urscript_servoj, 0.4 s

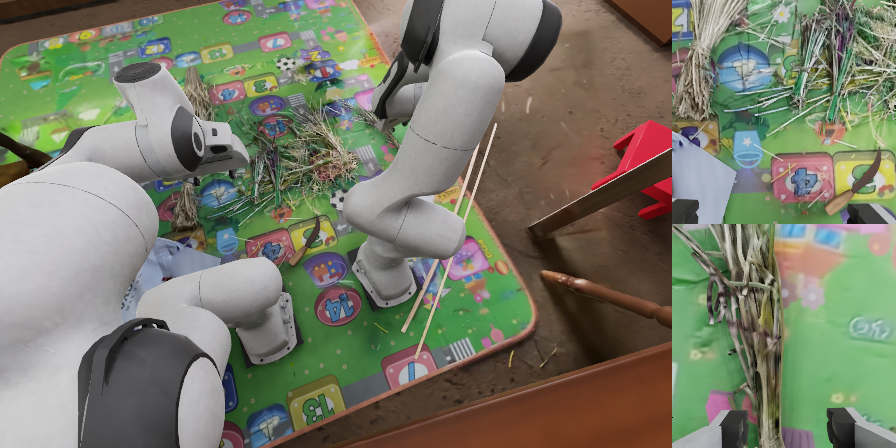R joints -46 26 10 -133 -14 160 14, 427 -493 70, 1 -2 -100, 12 -99 2, 46. L joints -6 -39 -3 -163 0 121 45, 303 155 296, -4 4 -100, -14 -99 -3, 78. Camera -139 6 860, 34 -14 -93, -39 -92 0
servoj([-0.8019, 0.4484, 0.1767, -2.3276, -0.2468, 2.7869, 0.2482]) # right
rq_move(103) # right
servoj([-0.1030, -0.6858, -0.0558, -2.8418, -0.0055, 2.1059, 0.7817]) # left
rq_move(0) # left

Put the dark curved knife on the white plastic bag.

servoj([-0.8627, 0.2707, 0.2547, -2.3768, -0.1352, 2.6320, 0.1557]) # right
rq_move(104) # right
servoj([-0.2118, -0.6659, -0.1208, -2.9131, -0.0438, 2.1682, 0.8028]) # left
